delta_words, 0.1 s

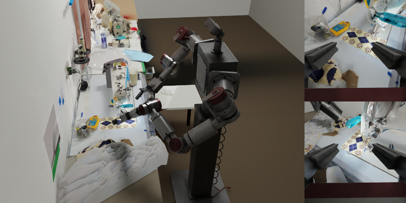R -84 1150 1669, -67 53 -52, -62 0 79, 81. L -205 1150 1478, -46 66 60, 79 0 61, 81. Camera 1263, 0 56 83, 100 0 0

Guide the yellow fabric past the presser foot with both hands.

done
